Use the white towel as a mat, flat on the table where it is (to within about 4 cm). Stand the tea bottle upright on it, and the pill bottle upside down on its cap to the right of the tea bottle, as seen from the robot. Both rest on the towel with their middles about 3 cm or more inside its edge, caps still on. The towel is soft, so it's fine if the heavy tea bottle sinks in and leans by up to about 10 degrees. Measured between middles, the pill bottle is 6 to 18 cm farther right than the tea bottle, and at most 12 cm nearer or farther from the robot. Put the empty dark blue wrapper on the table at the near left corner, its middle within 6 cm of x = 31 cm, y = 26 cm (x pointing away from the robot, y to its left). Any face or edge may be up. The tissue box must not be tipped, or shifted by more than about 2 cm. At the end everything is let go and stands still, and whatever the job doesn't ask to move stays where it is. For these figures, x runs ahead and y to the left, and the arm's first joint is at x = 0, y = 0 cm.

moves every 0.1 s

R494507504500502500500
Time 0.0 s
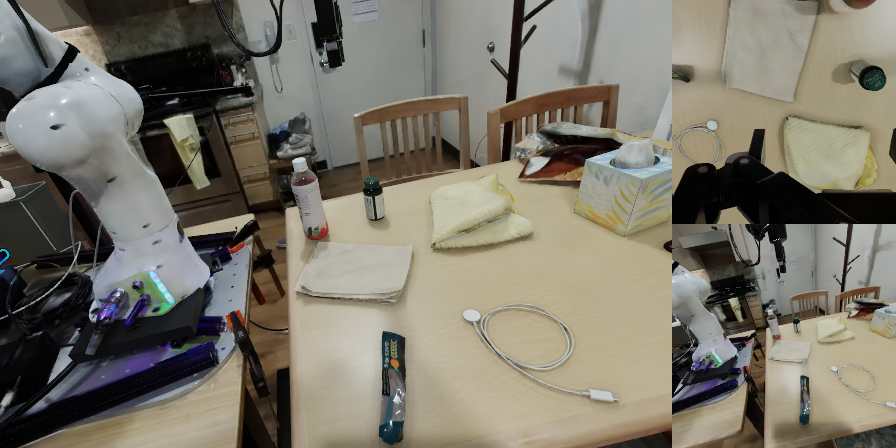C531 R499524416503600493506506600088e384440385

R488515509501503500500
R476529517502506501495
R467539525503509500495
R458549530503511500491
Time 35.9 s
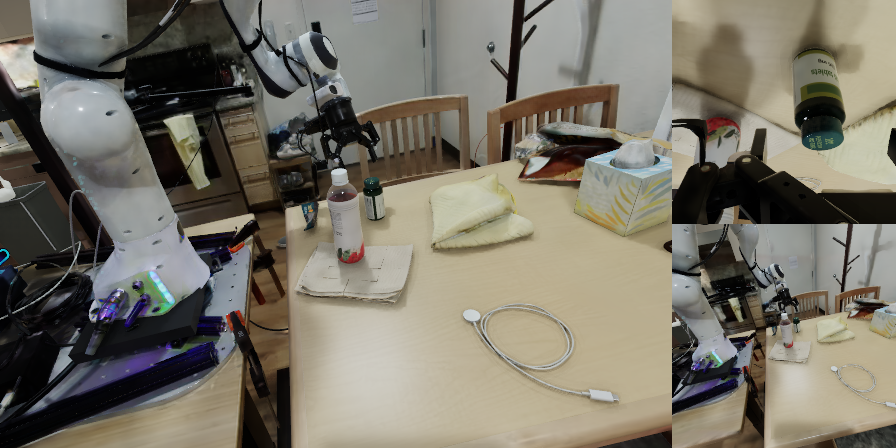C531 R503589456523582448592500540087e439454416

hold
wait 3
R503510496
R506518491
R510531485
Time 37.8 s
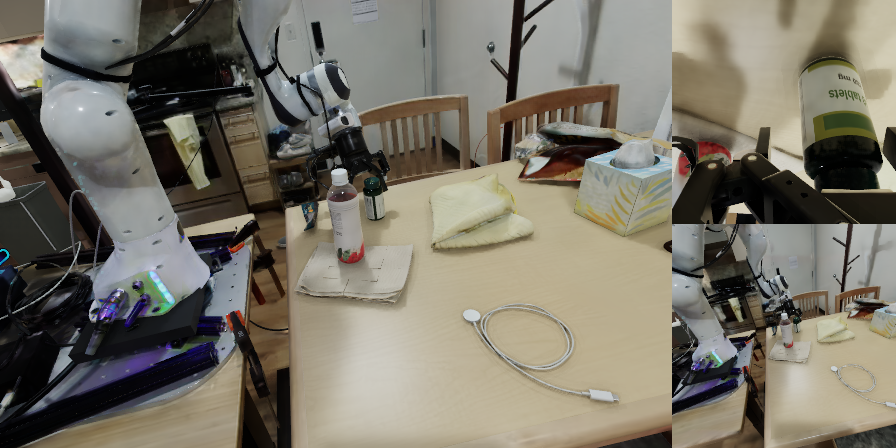C531 R507606445522582448592500540081e446460419

R504505502
R504504502
R504502502
R502501501500500500489
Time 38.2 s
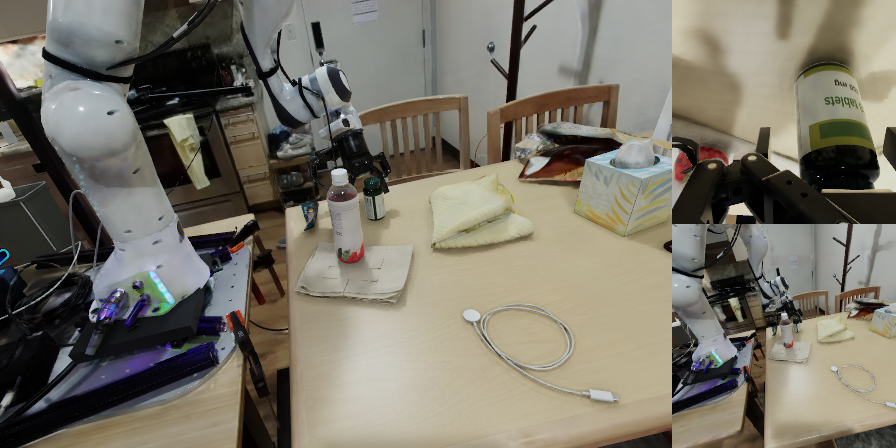C531 R508607446523582448592500540081e446461420

R501499501500500500489
R500499500500500500491
hold
hold
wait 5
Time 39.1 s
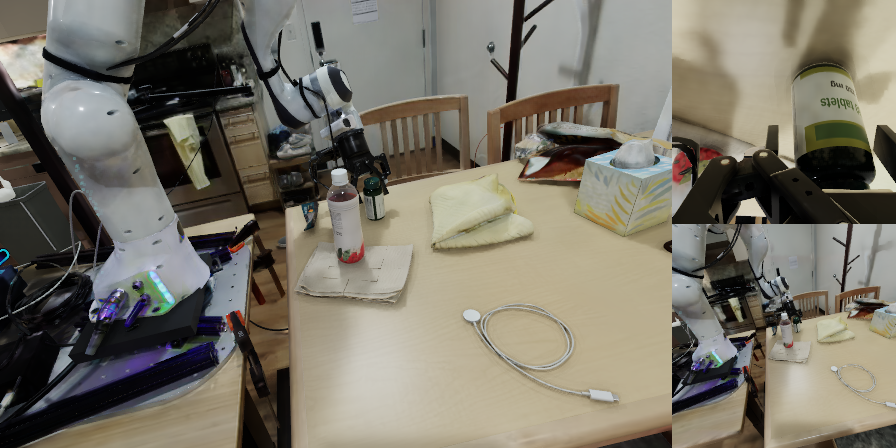C531 R509607446523582448592500540071e447461420

R499499499500500501460
R499499499500500501460
R499499499500500501460
R499499499500500501460
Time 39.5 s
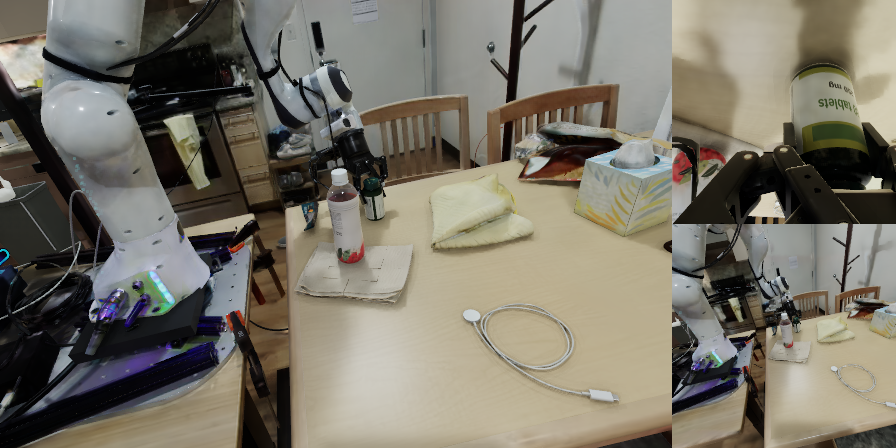C531 R509607446523582448592500540050e447461420

R499499499500500501460
R499499499500500501460
R499499499500500501460
hold
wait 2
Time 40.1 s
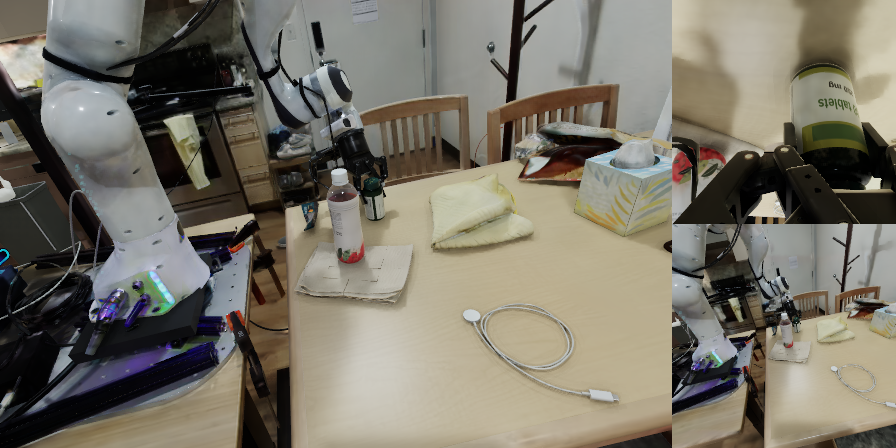C531 R509607446523582448592500540049e447461420

hold
R498499500
R498499500
R498499500
R498499500
R498499500
